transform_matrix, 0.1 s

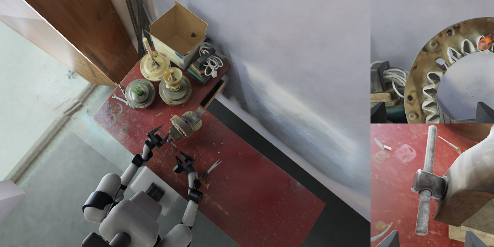R 313 18 122, 27 89 -36, 90 -10 43, 41. L 386 160 228, 94 -19 30, -18 -98 -7, 56. Camera 367 10 1196, 11 8 -99, 59 -81 0
right matrix: -0.347 0.898 0.270 0.313 0.441 -0.098 0.892 0.018 0.827 0.429 -0.362 0.122; gripper: 0.041
left matrix: -0.303 -0.178 0.936 0.386 -0.013 -0.982 -0.191 0.160 0.953 -0.070 0.295 0.228; gripper: 0.056

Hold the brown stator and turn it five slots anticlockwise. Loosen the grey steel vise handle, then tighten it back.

right matrix: -0.335 0.903 0.269 0.314 0.454 -0.096 0.886 0.013 0.826 0.419 -0.378 0.118; gripper: 0.042
left matrix: -0.303 -0.162 0.939 0.385 -0.013 -0.985 -0.174 0.163 0.953 -0.065 0.296 0.227; gripper: 0.057
